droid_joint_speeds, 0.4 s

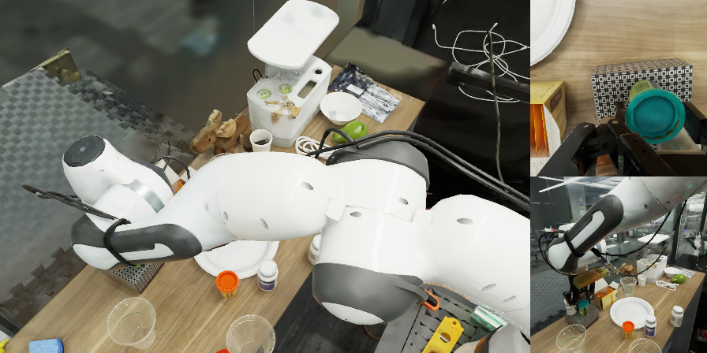R joints 26 56 -17 -71 16 126 6, 727 195 107, 0 1 -100, 0 100 1, 50. Camera 242 396 978, 34 -49 -80, -82 -57 0

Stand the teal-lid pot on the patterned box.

[0.00, -0.01, 0.00, -0.01, 0.00, 0.01, 0.00, 0.20]
